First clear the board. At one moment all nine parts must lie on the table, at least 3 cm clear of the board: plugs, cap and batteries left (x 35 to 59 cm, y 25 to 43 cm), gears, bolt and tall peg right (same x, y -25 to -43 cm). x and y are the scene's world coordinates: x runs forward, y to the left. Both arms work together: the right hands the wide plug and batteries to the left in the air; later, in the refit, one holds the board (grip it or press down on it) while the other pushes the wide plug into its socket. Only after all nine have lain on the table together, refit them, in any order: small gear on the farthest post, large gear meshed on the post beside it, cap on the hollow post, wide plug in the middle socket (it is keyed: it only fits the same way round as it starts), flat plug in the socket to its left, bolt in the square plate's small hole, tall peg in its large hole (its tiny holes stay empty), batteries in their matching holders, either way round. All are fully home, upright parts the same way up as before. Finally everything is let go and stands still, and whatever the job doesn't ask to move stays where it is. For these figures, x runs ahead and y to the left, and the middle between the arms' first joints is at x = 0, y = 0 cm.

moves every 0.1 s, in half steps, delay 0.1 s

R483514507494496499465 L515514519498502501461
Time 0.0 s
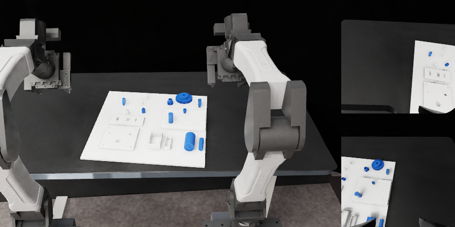C536 R541638477497566575600500504073 L419639470499568573600498503073

R464530515491490497465 L530526540496504501461
R436558527481484496479 L553552568491508501476
R418586536472480495500 L563578585486508500500
R407602542466478492505 L572592594481506501508
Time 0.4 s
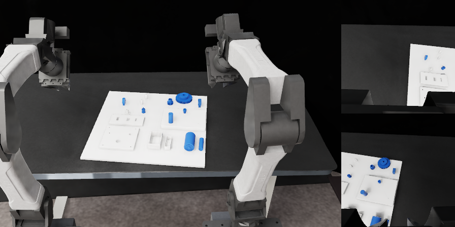C536 R534641479492569572599500512037 L424642478502567574600499498032

R404606544466476492500 L571590597482506502500
R407598542468478493500 L574584602485506503500
R413594535470480491500 L574584602487506502500
R422584527473480492500 L573586600487506502500
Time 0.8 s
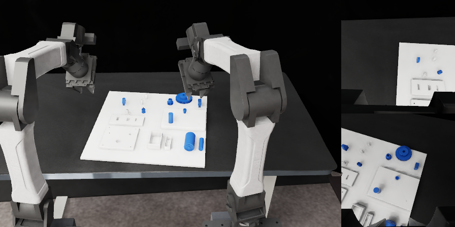C536 R518657487485580558597499526038 L437655494506573568600499492034

R430578521473482492500 L574588597485506503500
R444570517476484493500 L570584588486506505500
R452562516479486495500 L565582577486506505500
R464552508482488495500 L555576562487504502500
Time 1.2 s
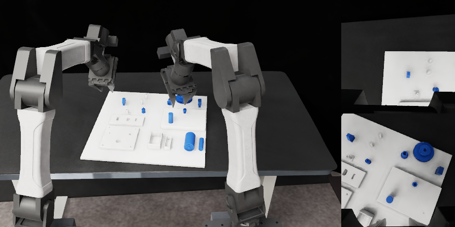C536 R507666492484587547594499534038 L449665512509576564599499487034

R471544500485490496500 L547572555488504503500
R482536495488492496500 L537564540488502503500
R490530492491494497500 L533560531488502503500
R494528492491494497500 L522550514489502502500
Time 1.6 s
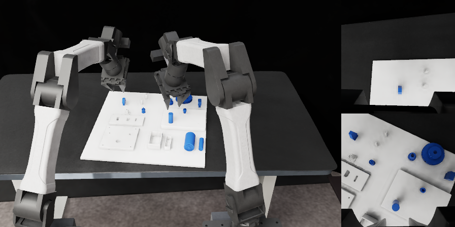C536 R503669494484588544593499537038 L456672522510578562599500484034

R496528491492494498500 L512544504491500501500
R496528491492496498500 L507540495491500501500
R496528491491496497500 L507538493491500501500
R496528491491496497500 L507540493489500502500
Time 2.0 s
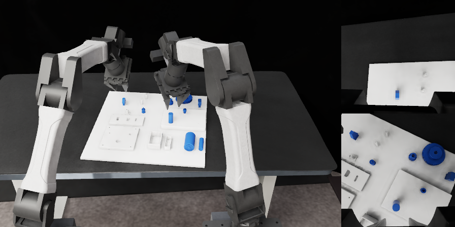C536 R503670494484589543593499538038 L457673524511578562599500483034

R497520492493496497500 L507540493489500502500
R498506497 L504536492492500503500
L504526492
L503512493
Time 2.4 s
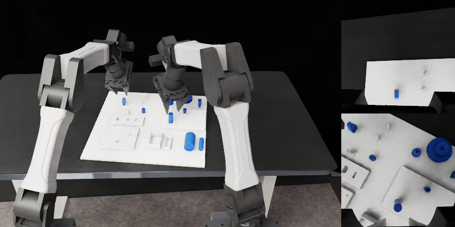C536 R502673493484590540592499539038 L458676524510580559599500483034

L499510496
L497510495
L495508496
L497510495
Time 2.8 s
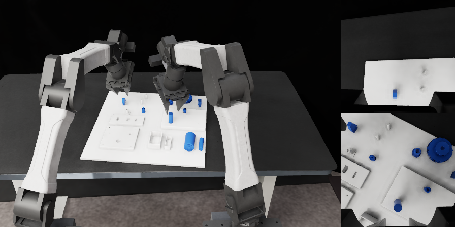C536 R502673493484590540592499540038 L459677523510580559599500483034

L498506497
hold
hold
hold
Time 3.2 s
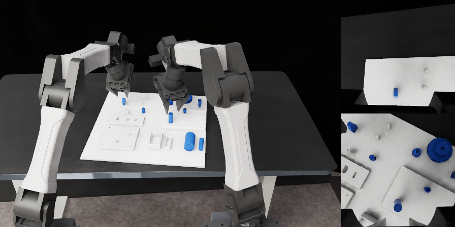C536 R502673493484590540592499540038 L458678523510581559599500483034

R500510510501502502500 L496510512502496499500
R499524520 L493522524
R498536526502504503500 L493534532502494499500
R496548527 L493540536502494499500
R499552516 L495524535504494499500
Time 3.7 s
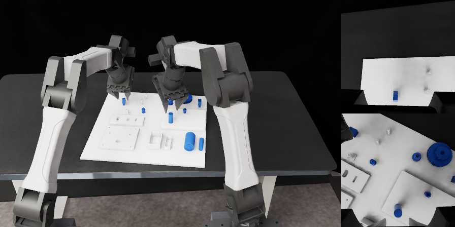C536 R501674496483589542592499540038 L458683524509581558599500484034

R501552509493502497500 L495502532506496498500
R503546505493502497500 L496490529508496497500
R504544502493502497500 L498488528508498497500
R503534505 L497488524508498497500
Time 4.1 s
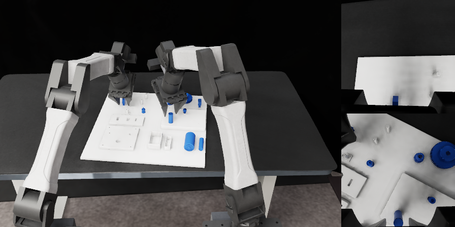C536 R501679497483590541592499540038 L459689526508582556599501485034

R505528504 L497486521506498498500
R505524504 L496484519506498498500
R505522504 L495484518506498498500
R504522502 L495484518506498498500
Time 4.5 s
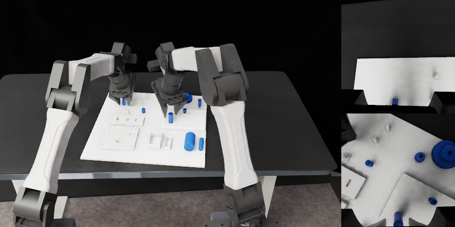C536 R500680497483590541592499540038 L459689526508582557599500486034

R504522502 L495484518506498498500
R504520499 L497484517
R504514499 L495490511
R504508499 L495496506
